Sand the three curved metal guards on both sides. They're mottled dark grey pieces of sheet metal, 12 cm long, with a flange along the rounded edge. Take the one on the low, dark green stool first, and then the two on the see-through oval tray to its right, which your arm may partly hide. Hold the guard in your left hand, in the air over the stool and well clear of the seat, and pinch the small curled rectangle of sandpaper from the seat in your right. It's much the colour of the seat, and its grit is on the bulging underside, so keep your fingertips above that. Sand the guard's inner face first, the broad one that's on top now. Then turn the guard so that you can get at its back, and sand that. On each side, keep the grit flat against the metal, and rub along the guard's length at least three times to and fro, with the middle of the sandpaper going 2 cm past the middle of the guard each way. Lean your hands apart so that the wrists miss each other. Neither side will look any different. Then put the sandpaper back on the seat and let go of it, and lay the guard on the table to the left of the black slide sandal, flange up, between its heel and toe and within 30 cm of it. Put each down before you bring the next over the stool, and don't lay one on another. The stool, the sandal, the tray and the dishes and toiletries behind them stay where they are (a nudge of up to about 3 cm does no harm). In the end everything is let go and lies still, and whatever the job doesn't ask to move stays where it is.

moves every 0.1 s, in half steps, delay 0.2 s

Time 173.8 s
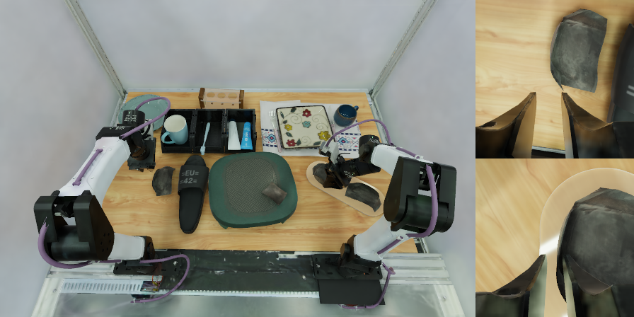C560 R572710346441579516552522583013 L421685351492594535600507504026

R506496510503500499494
R506476510503504499495
R507456511503506499495
R507416511503514499495
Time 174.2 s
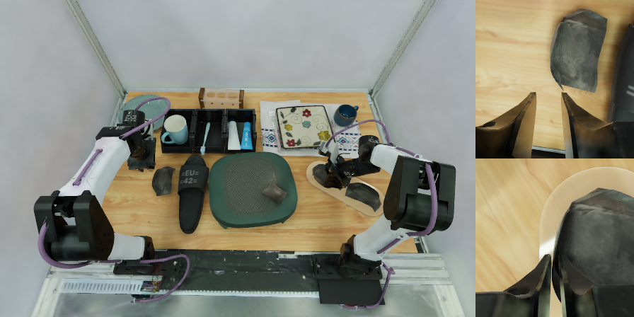C560 R572710346440579516552522583006 L421685351492594535600507504026

R506376513504520498495
R503332511505528499495
R497310505504534500495
R465316493498546503495
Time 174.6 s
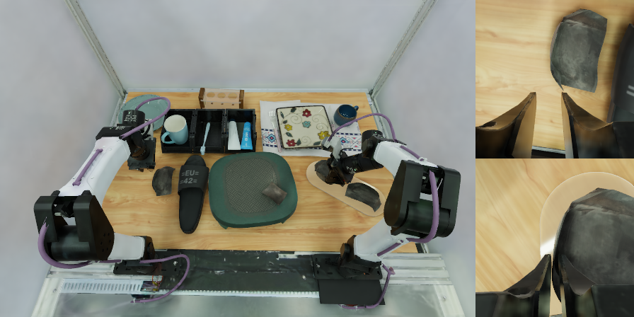C560 R573702348442579520556520580006 L421685351492594535600507504026

R434330482492556505495
R387372475490564506495
R363404480490574506495
R349442487494582506495
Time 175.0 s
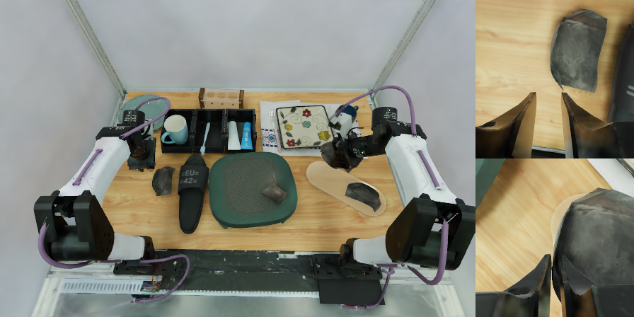C560 R567676350448579532569517571006 L421685351492594535600507504026

R350466506500590504495
R353480520504596505495
R357484529509602505495
R355482537512602507495
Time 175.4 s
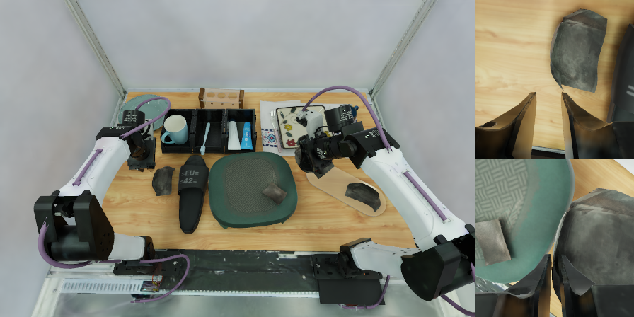C560 R540668343457582538583519552006 L421685351492594535600507504026

R349466548518602508495
R346462548523602512495
R348470540523600509495
R382498530519592507495
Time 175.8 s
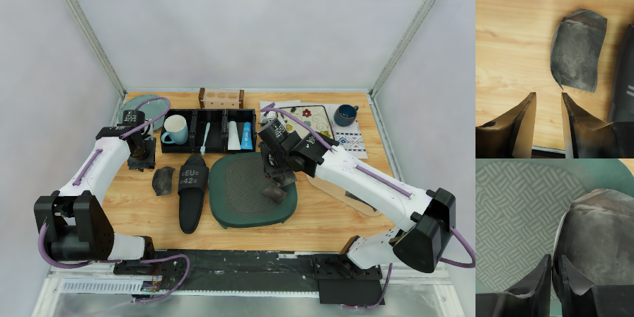C560 R518672342474585545595516526006 L421685351492594535600507504026

R411522524517584503495
R466534522515566502495
R497532524515552502495
R514518524517536503495
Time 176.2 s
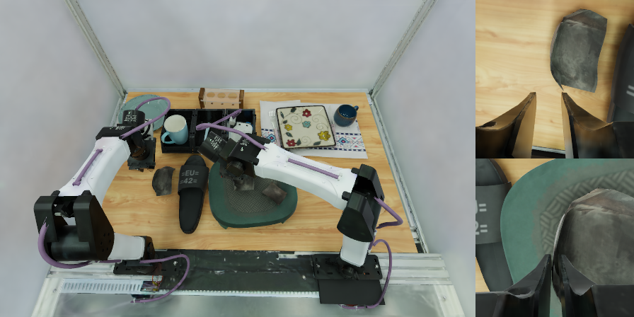C560 R491676344493583555598516488006 L421685351492594535600507504026

R516510524517526503495
R514510520516518500495
R509506519513512501495
R507498520513510501514
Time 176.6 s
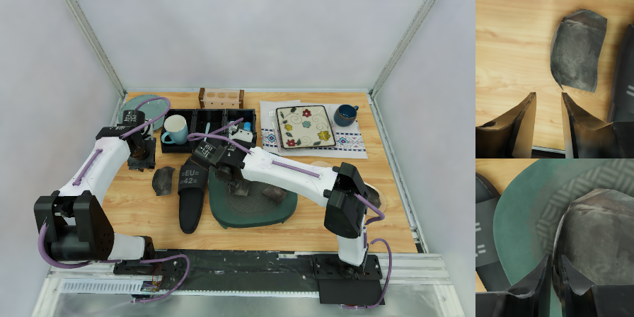C560 R491681345501583556595517473006 L421685351492594535600507504026

R505498519512508500509
R507496520511508502520
R511492516510506499511
R511470516509506496509
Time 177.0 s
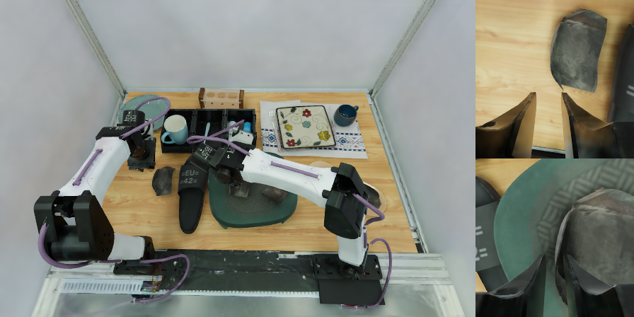C560 R491682346502582558594518472017 L421685351492594535600507504026

R520452514509506493500
R523410512510502494500 L512486500500502500500
R523374512515498498500 L524474498500504500500
R547384500531480495500 L549446496500508500500
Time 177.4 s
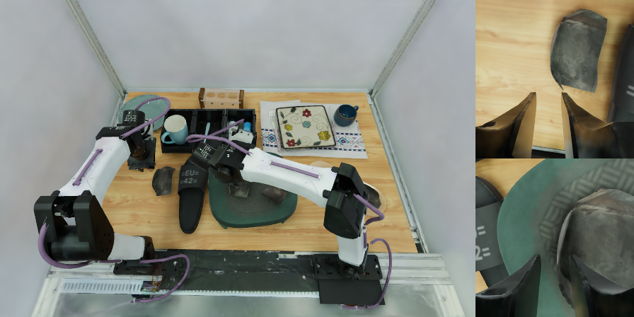C560 R490680346501581558594519471026 L421685351492594535600507504026

R574404486544462493500 L566418495501510498500
R592434473555448493500 L591394496503512499500
R579436480564440501500 L608390487503512499500
R557440494571436510537 L625408474499512502500
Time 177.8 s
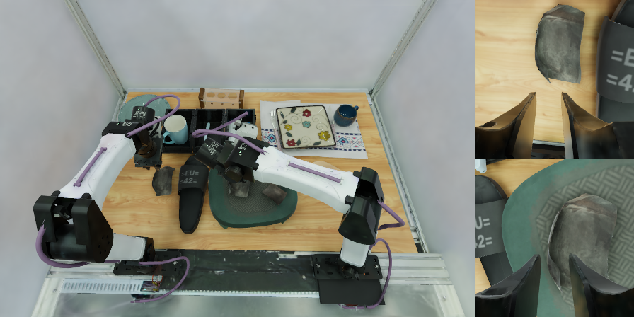C560 R497671342497578563597518483026 L430679351495594535600506497026

R544450500573436511537 L630430468494512503500
R539454500573436511526 L634460466492512505500
R535448495572434512500 L635478468495510504500
R534452490571432514500 L637494472498510503500
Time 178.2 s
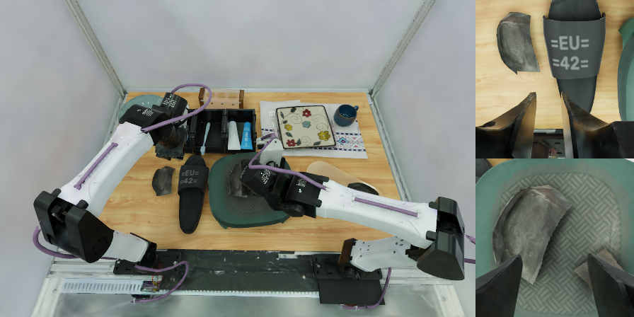C560 R511670335474561575597516520063 L452665350501593538599506484026

R537460485569432513500 L641498479501510503500
R534478485564438510500 L625504488502508501500
R528494484559442510500 L611510494503508502500
R513500487549452508500 L576510496
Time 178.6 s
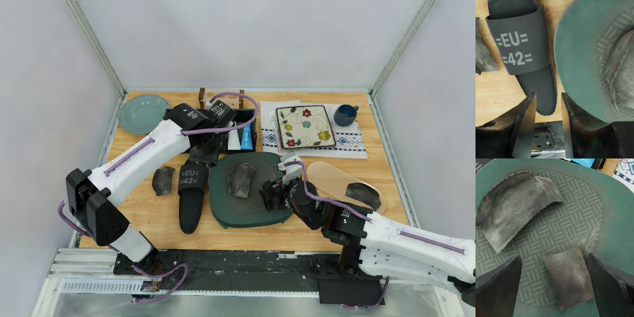C560 R520671330448540575584509553063 L477666345504594535596507472026

R504502489540460507500 L555506502504502500500
R491480492530472508500 L528496507505498499500
R485470498523480509500 L512486512506496497500
R486464504517490510500 L506482513509496496500
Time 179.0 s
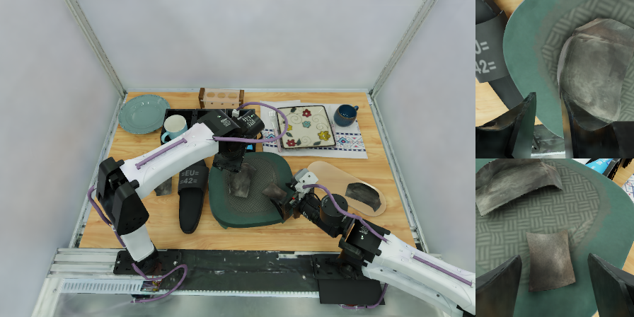C560 R525675328434528570573500569063 L490670342504594533594508467026

R490466506514494511500 L505480515509498496500
R495470509513500510500 L505480512509498496500
R497474510511500509500 L505482512506498497500
R499476509509502508500 L504482509506498497500
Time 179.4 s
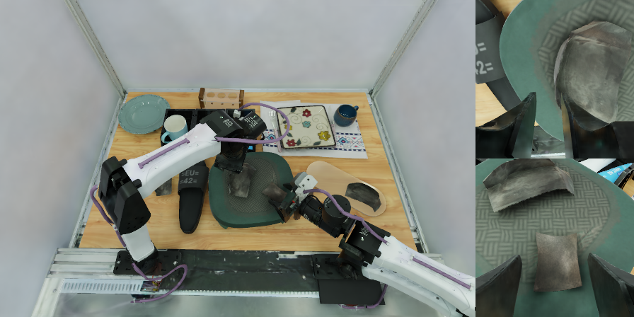C560 R524675326428524565566496575063 L491671343503594533594508468026

R500480507508502507500 L503484506
R501488503 L499494502
R500496500
hold
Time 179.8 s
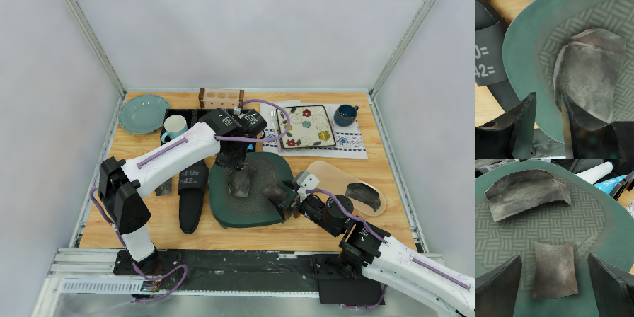C560 R523672327427519566566495575063 L491669344504593536595508469026

R502504501
R502504501
R502504501
R500504500
R500504500
R500504500
R500504500
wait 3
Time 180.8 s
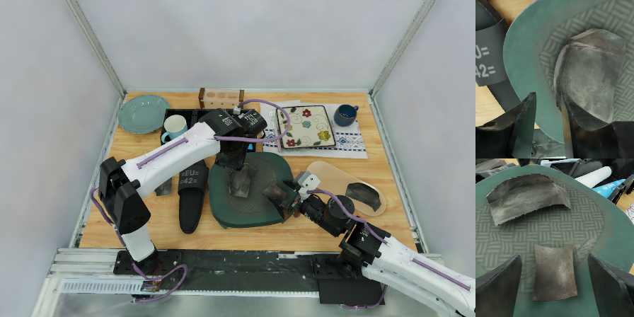C560 R523671327427517566566495575063 L491669344504593536595508469026

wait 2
R498506503 L499504495
R495510509 L499508490
R489516514498498499500 L499520483500502500500
R484518519 L499530478
R486512515502496504500 L501536487
